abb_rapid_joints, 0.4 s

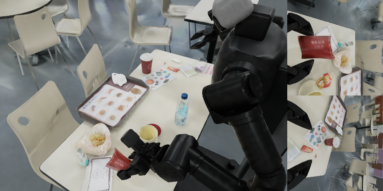R joints 4 -7 -48 -130 32 47 93, 374 -453 233, 76 29 -58, 36 -93 1, 92. L joints 41 18 41 -150 41 72 -3, 287 390 129, 64 0 -77, 1 -100 1, 72. Camera -26 755 967, 38 -62 -69, -86 -52 0
T_ROB_R: MoveAbsJ [3.6,-7.0,-47.9,-129.6,31.8,46.7,92.6], vmax, fine, tool0;
T_ROB_R: g_MoveTo 92.4;
T_ROB_L: MoveAbsJ [40.7,17.9,40.7,-149.7,41.3,72.3,-2.5], vmax, fine, tool0;
T_ROB_L: g_MoveTo 71.5;

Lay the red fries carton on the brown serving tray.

T_ROB_L: MoveAbsJ [22.1,19.1,31.4,-148.7,48.2,87.1,11.4], vmax, fine, tool0;
T_ROB_L: g_MoveTo 69.1;
